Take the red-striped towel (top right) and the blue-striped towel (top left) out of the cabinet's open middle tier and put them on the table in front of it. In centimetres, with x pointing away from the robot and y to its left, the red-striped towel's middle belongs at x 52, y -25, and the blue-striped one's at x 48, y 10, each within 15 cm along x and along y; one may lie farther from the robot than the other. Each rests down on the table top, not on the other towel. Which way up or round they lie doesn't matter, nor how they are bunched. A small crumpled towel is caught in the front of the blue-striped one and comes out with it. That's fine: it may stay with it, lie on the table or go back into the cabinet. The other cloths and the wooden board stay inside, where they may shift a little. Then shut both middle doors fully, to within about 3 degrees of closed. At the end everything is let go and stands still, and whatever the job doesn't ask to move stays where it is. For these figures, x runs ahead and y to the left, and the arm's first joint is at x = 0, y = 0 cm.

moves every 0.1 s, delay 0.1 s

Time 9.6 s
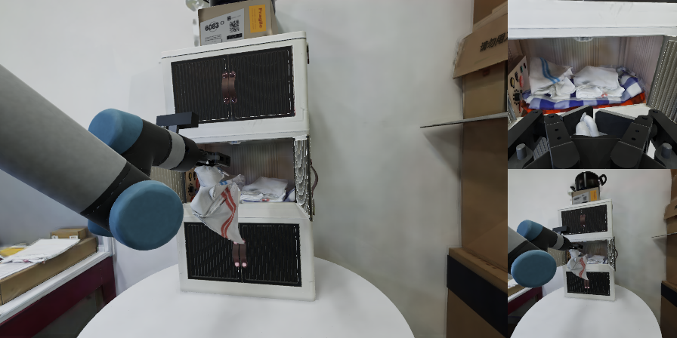C505 R475510413538524590592500461003

hold
hold
hold
hold
hold
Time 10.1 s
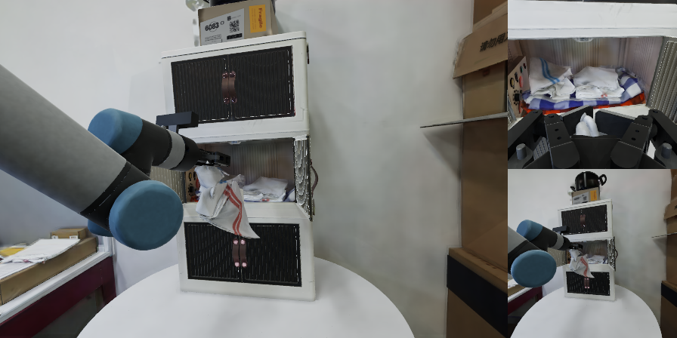C505 R475510413538524589592500461003

hold
hold
hold
hold
hold
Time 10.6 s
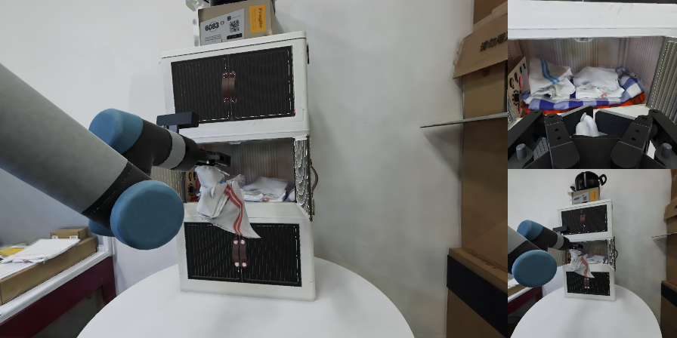C505 R475510413538524589592500461003

hold
hold
hold
hold
hold
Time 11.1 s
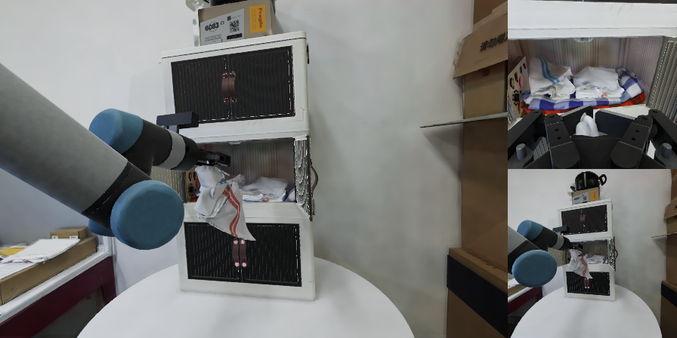C505 R475510413538524589592500461003

hold
hold
hold
hold
hold
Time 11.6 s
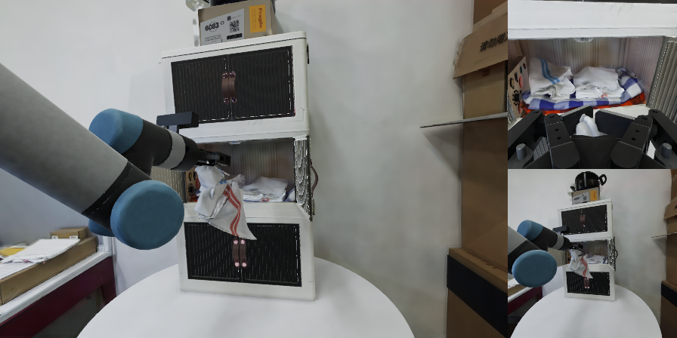C505 R475510413538524589592500461003

hold
hold
hold
hold
hold
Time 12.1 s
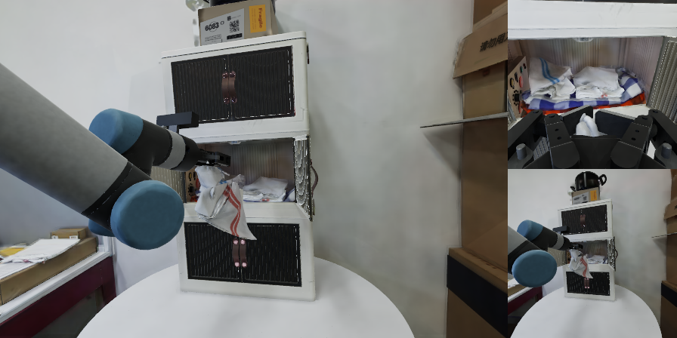C505 R475510413538524590592500461003

hold
hold
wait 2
R500514478496503502497
R499527455492507504497
R504543436488510506497
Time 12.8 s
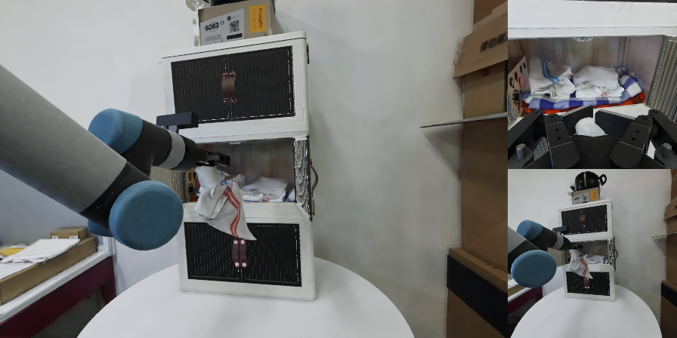C505 R475511412538525589592500461003

R508554424486512507497
R521566430486513507497
R532575438487513507497
R545581455489512506497
R556585468490511506497
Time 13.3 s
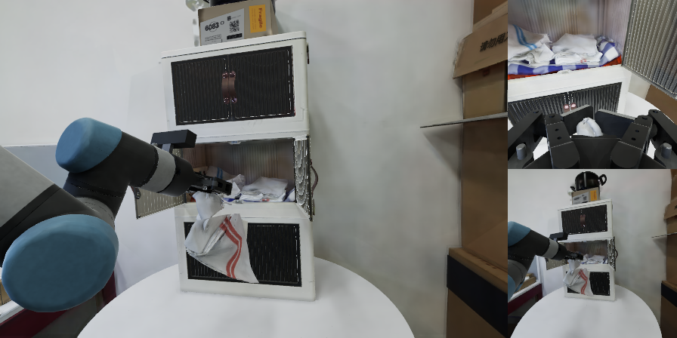C505 R479527393546539580587500450003

R563586478492510505497
R568587485493510505497
R570589489493509504497
R570589491494509504497
R558588495494508503497
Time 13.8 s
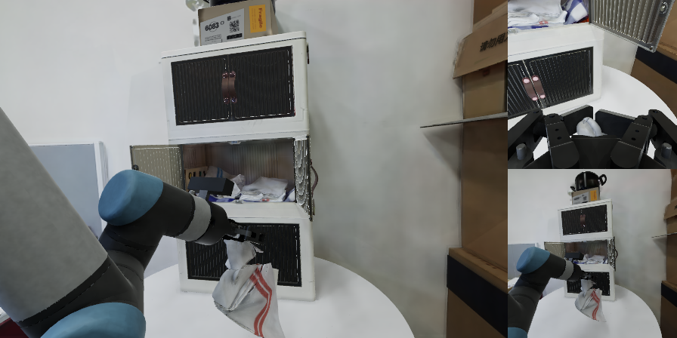C505 R499555386552549570580500441003

R546586498495507503497
R525583502497505502497
R507581506498503501497
R493576509
R483572511
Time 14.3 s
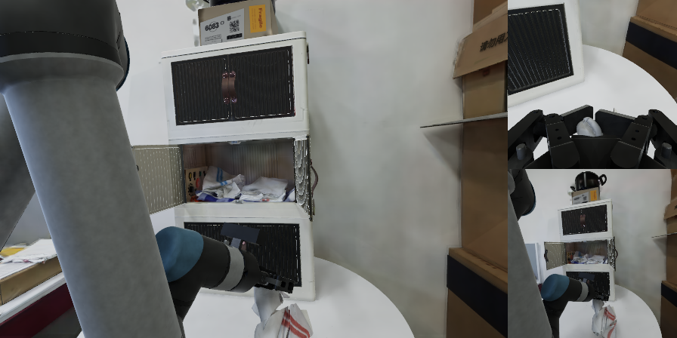C505 R509580386554553565577500436003

R481561510498501502497
R482551509497501503497
R484543507495500504497
R485538507494500504497
R489528505495500503497
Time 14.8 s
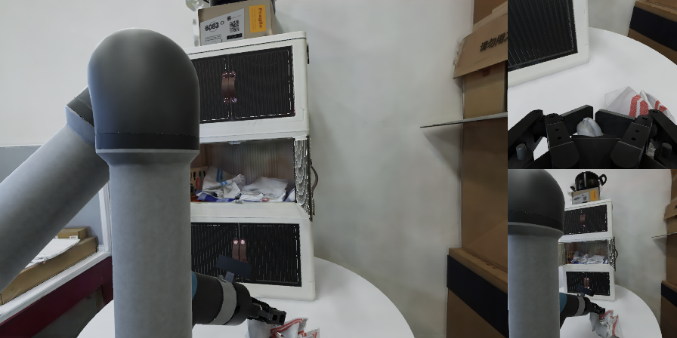C505 R504595389554555564577500436003

R493519503497500502497
R496511502
R498506501
R499504501
R499503500
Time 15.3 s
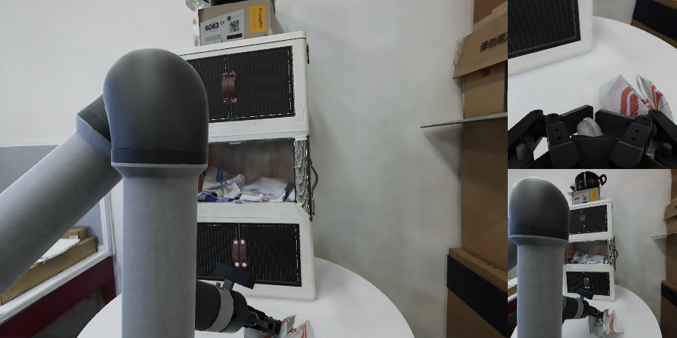C505 R502601390552558562577500436003

R500502500
hold
hold
hold
hold
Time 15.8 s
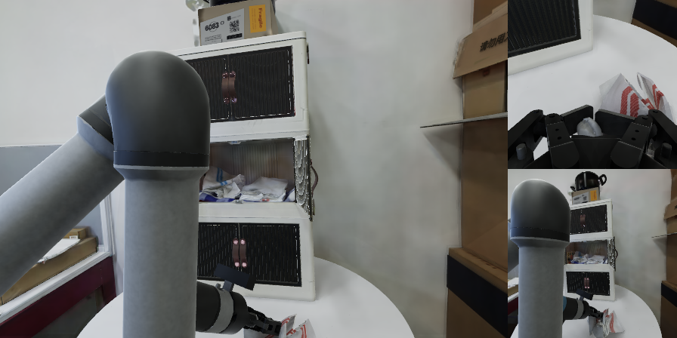C505 R502601390552558562577500436003

hold
hold
hold
hold
hold
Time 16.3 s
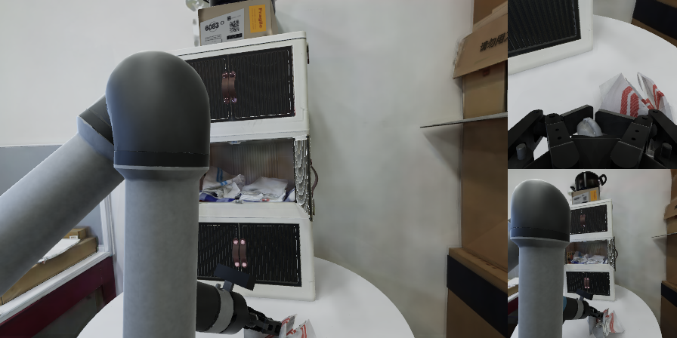C505 R502601390552558562577500436003

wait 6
R500500500500500500540
R500500500500500500540
R500500500500500500540
R500500500500500500540
R500500500500500500540
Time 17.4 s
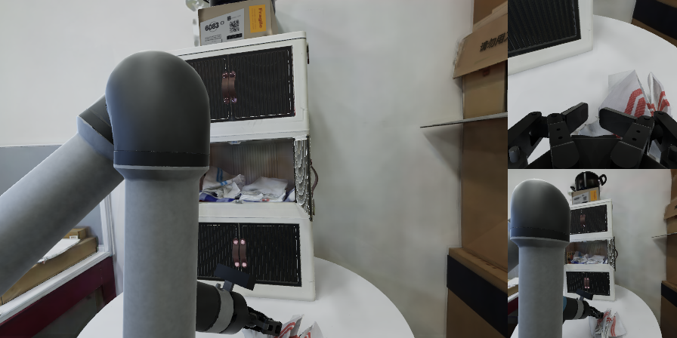C505 R502601390552559562577500436032

R500500500500500500540
R500500500500500500537
R500500500500500500536
R500500500500500500522
R500500500500500500508
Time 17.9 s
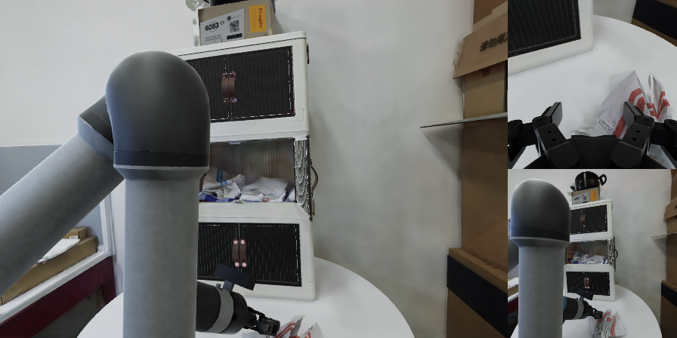C505 R502601390552559562577500436079

hold
hold
hold
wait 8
R495480494
R490461488
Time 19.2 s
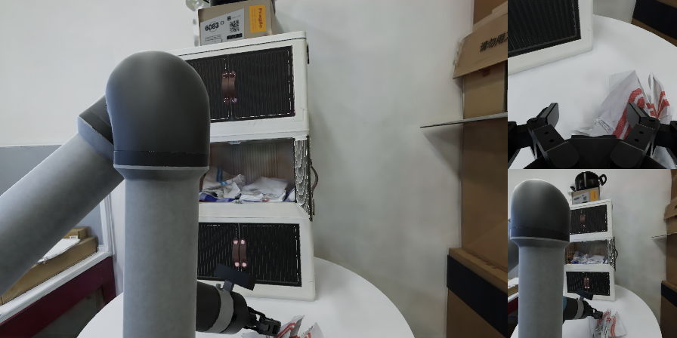C505 R502601390552558562577500436080

R484443488501499500500
R479431490502497499500
R473424504505493498505
R467420517508489497505
R463417531511485495505
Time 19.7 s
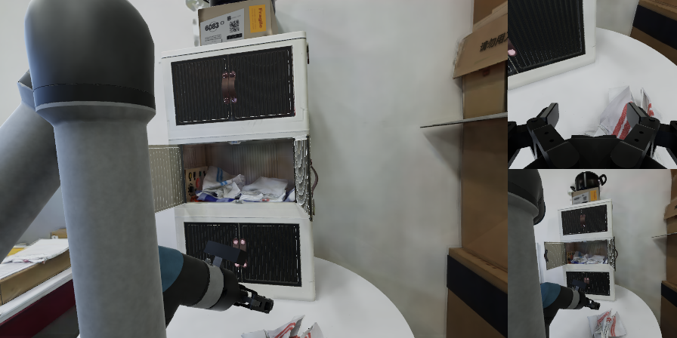C505 R497585388551557564578500438080

R459415541513482494500
R456414548514481494500
R455413551515480493500
R454412553515479493500
R454412554515479493500
